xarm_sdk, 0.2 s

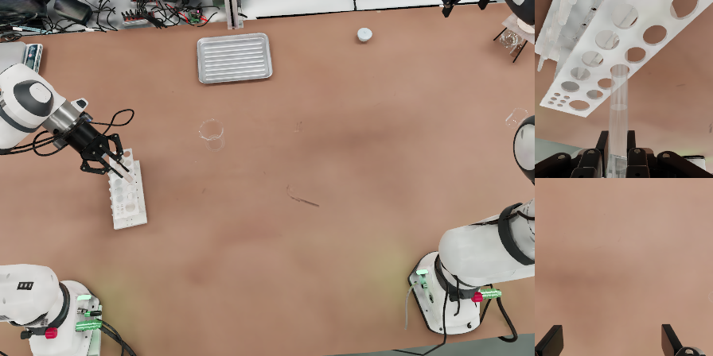R 549 -545 452, -3 0 -100, 17 -99 -1, 88. L 335 340 169, -47 -55 -69, 73 -68 4, 18. Camera -163 -25 1223, 39 -3 -92, -8 -100 -1
right.set_servo_cartesian([548.7, -545.3, 451.7, -179.6, 1.7, 9.7])
right.set_gripper_position(850)
left.set_servo_cartesian([335.5, 340.3, 168.8, 176.3, 46.2, 44.4])
left.set_gripper_position(178)

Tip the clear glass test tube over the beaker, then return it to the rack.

left.set_servo_cartesian([342.2, 342.2, 184.8, 179.6, 49.9, 46.4])
left.set_gripper_position(1)
